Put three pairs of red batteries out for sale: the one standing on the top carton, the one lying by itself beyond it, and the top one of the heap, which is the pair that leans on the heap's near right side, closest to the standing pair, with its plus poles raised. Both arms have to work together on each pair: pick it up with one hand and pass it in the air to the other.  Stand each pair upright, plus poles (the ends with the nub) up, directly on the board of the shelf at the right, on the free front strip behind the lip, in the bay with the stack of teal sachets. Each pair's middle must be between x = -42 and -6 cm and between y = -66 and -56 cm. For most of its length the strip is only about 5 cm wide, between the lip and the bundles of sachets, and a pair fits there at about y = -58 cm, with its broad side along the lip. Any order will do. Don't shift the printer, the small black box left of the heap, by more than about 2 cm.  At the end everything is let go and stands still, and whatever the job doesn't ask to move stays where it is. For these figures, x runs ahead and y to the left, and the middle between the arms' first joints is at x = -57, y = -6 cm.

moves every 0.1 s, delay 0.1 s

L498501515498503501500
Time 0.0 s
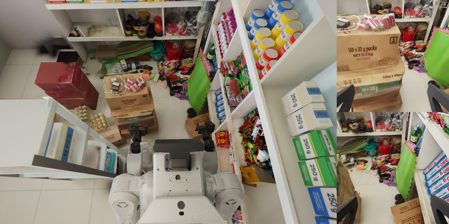C566 R569801371500535594600500500089e565794211 L449804367501537593600500499089e453794210

L499502531496507502500
L496499543496509503500
L496494531499506502500
L497497529498506502491
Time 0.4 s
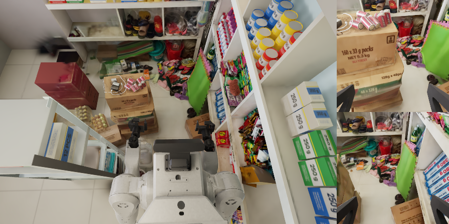C566 R569801371500535594600500500089e565794211 L447804378507541591600503491089e447797220

L499505531495508501491
L499505540495509502495
L497494531499505502500
L497495529498506502500
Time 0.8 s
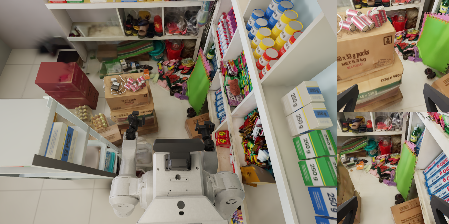C566 R569801371500535594600500500089e565794211 L444806389513547587598505483080e438799234

L501502531496508502500
L498505539494509503500
L494495530498505502500
L495494530498506502491
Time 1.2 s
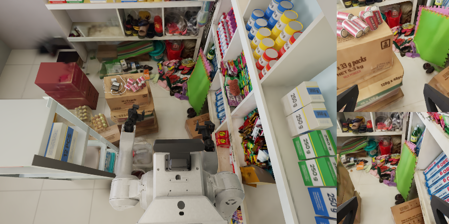C566 R569801371500535594600500500089e565794211 L443807400520553582596505473080e430799248

L499501531496508502491
L499506539494509502495
L493494530499504502500
L492493530499505502500
